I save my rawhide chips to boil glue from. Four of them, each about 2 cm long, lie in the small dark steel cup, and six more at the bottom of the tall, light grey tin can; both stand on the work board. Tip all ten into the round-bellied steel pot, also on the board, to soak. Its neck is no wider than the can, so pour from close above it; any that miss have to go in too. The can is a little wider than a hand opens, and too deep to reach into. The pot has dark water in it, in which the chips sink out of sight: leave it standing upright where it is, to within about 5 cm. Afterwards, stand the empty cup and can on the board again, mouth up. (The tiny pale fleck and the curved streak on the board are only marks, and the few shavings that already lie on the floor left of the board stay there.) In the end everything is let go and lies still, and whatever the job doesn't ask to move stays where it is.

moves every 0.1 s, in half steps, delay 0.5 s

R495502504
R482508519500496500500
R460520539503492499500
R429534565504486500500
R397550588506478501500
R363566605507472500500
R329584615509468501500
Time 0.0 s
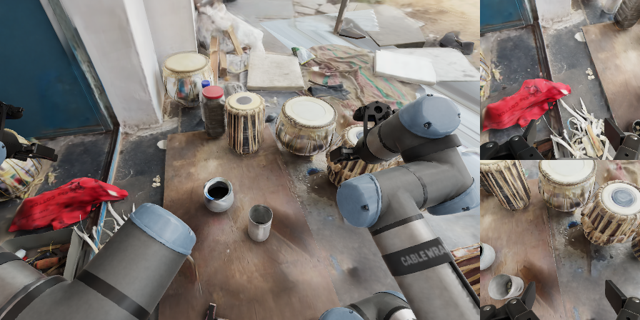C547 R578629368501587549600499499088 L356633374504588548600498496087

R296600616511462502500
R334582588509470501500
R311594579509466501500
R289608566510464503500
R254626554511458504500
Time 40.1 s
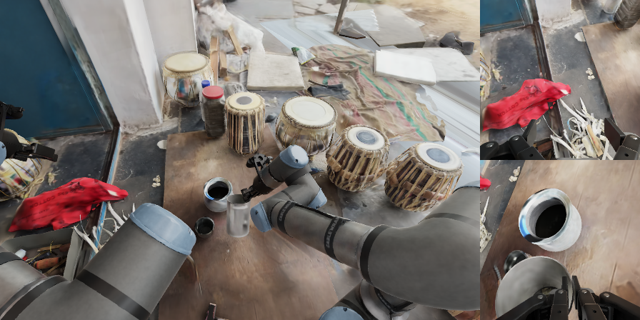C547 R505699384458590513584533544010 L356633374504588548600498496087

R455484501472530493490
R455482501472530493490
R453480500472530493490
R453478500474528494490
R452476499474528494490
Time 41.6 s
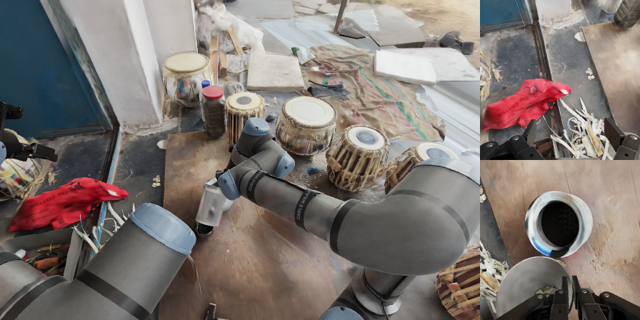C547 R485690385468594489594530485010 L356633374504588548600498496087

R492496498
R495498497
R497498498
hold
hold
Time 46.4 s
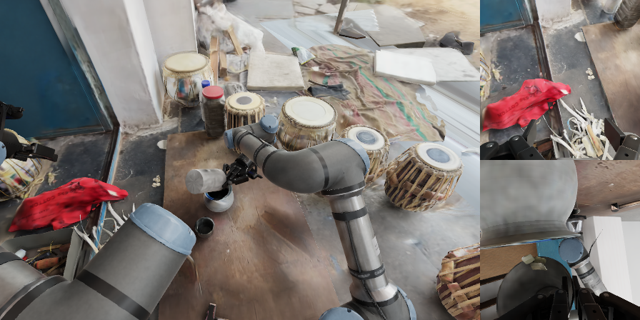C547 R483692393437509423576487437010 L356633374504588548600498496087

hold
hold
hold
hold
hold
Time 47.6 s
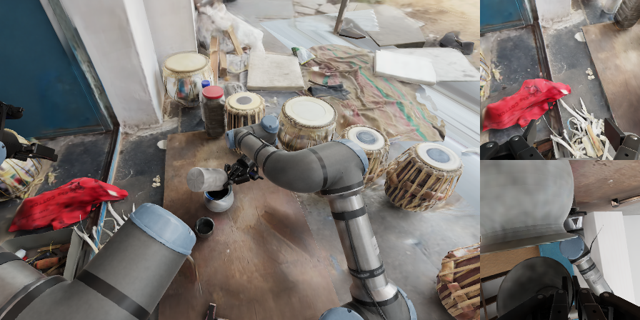C547 R484693394436507423576486436010 L356633374504588548600498496087

R540492480558474516491
R541494478560474517491
R540494480560474517491
R538496479560474517491
R536498479560474517491
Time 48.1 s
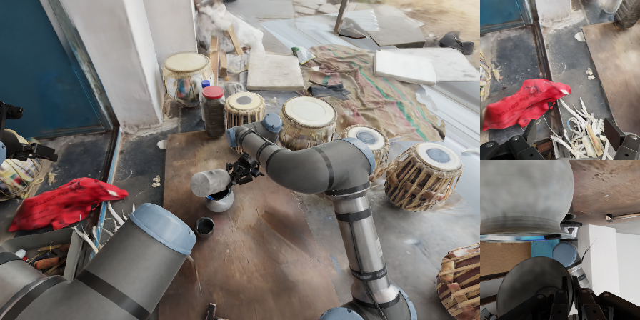C547 R488692392443520421581502442010 L356633374504588548600498496087

R536498479560474517491
R536500479560474517491
R535502481560472517491
R535502481560472517491
R534504483560472517491
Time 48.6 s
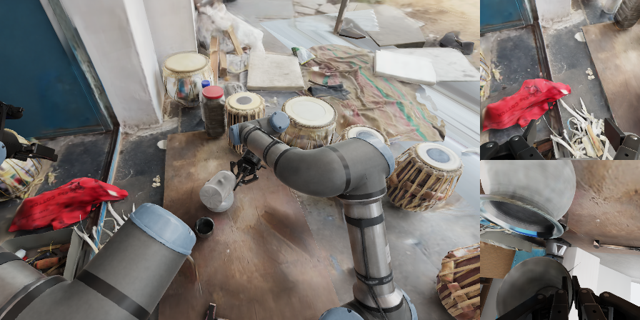C547 R494691389450539423587525457010 L356633374504588548600498496087

R534504483560472517491
R532506484560474517491
R532506484560474517491
R531508483560474517491
R530508485560474517491
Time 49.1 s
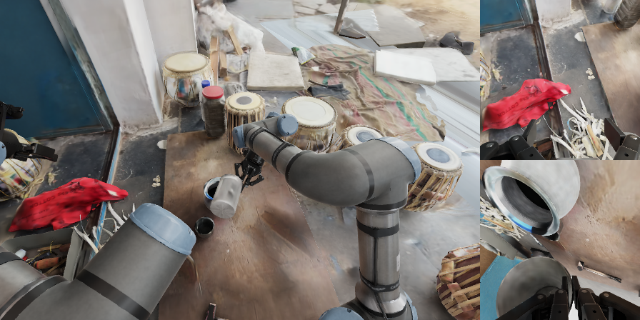C547 R500692387456558431588543480010 L356633374504588548600498496087

R530510485560472517491
R527510486560472517491
R527510486560472517491
R526510488560472517491
R526512488560474517491
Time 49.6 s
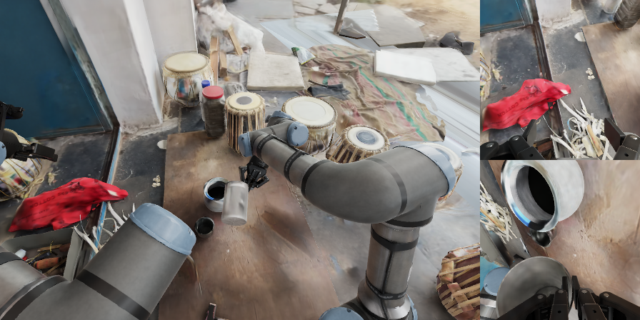C547 R505693385458573446585553506010 L356633374504588548600498496087

R526512488560474517491
R525512489561474518491
R523512488561472518491
R523512488560472517491
R522514490560472517491
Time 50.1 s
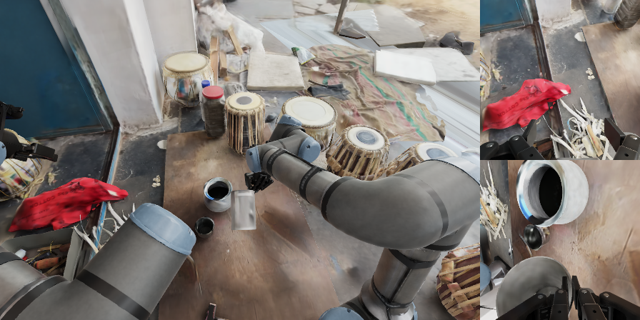C547 R510695383457584465577554534010 L356633374504588548600498496087

R522514490560474517491
R522514490560474517491
R523514493560474517491
R521514492560474517491
R521514492560474517491
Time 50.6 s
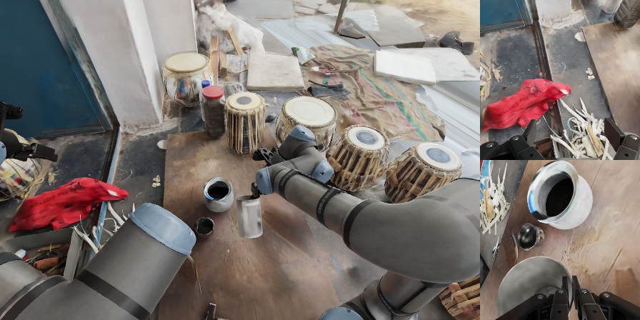C547 R513697382453587486566545560009 L356633374504588548600498496087

R521516492560474517491
R519516491560474517491
R519516491558476516491
R518520490555476517491
R517518491542482511491
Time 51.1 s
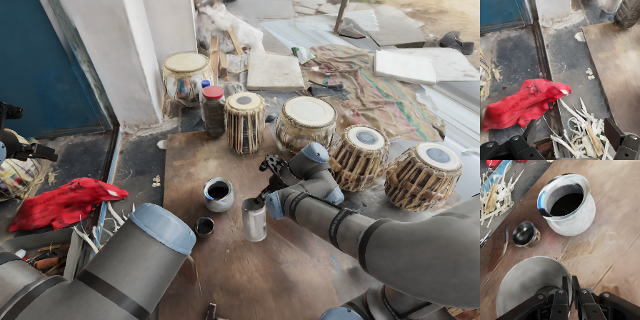C547 R516700381446584506553529580009 L356633374504588548600498496087

R515518490530488508491
R511514493518492506491
R509512493510496503491
R505508496
R502506497
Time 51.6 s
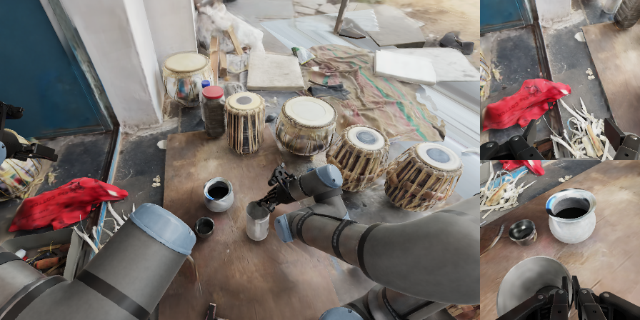C547 R519702380437574522541507591009 L356633374504588548600498496087

R502504497500498500535
R501502498500500500535
R501502498500500500535
R501502498498500499535
R501500498500500500528
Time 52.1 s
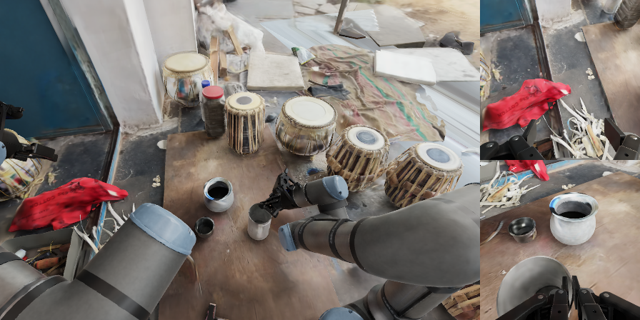C547 R520704379435571526538501593009 L356633374504588548600498496087

R500500500500500500514
hold
hold
hold
hold
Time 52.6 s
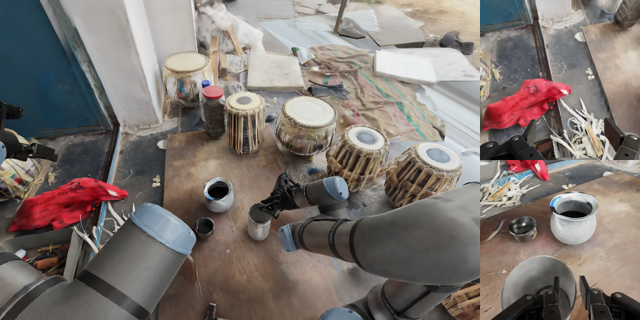C547 R521704379435571526537501593044 L356633374504588548600498496087

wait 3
R506484497
R513468494
R525442489
R533420487
R540406484
R544396484
R536418486
R524442491
R513466494
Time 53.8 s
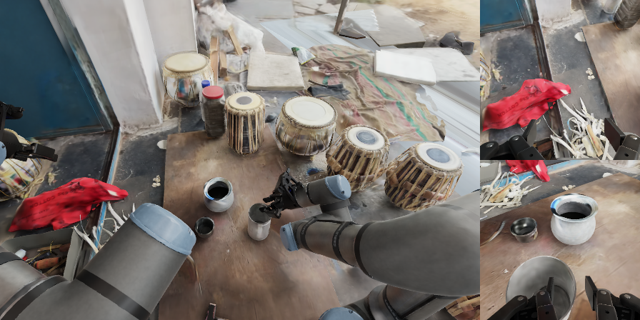C547 R523700378435571526537501593044 L356633374504588548600498496087

R506482497
R503492499
R503496499
hold
hold
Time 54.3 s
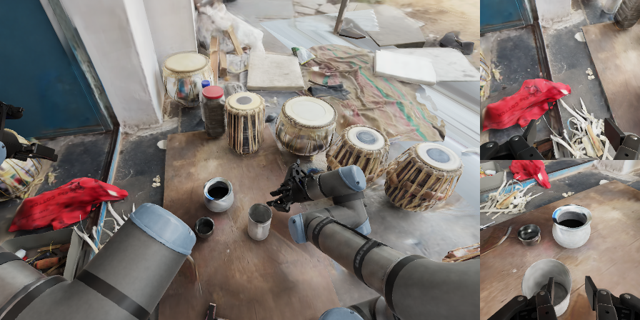C547 R528688376435571526537501593044 L356633374504588548600498496087

hold
hold
hold
hold
hold
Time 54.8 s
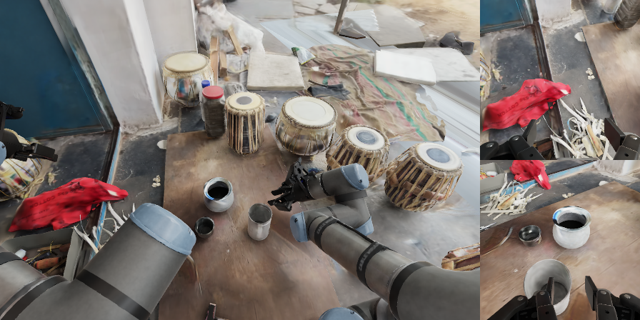C547 R528687376435571526537501593044 L356633374504588548600498496087

hold
hold
hold
hold
hold
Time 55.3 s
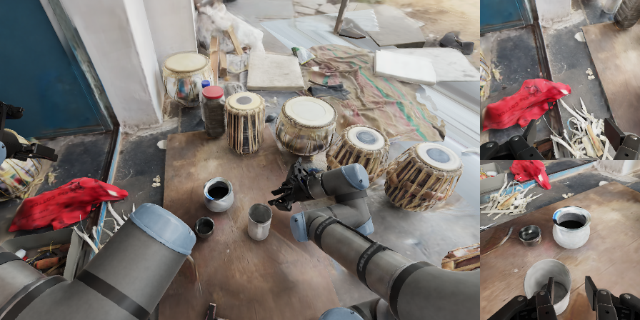C547 R528687376434571526537501593044 L356633374504588548600498496087

hold
hold
hold
hold
hold
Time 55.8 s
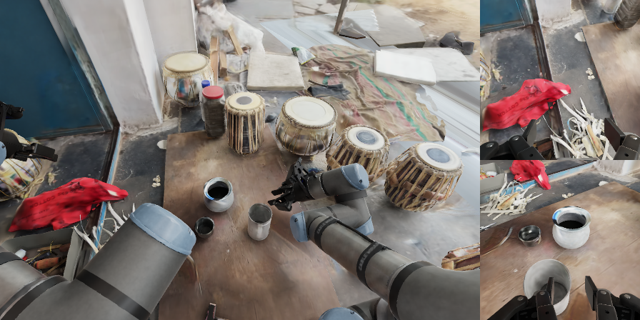C547 R528687376434571526537501593044 L356633374504588548600498496087

done
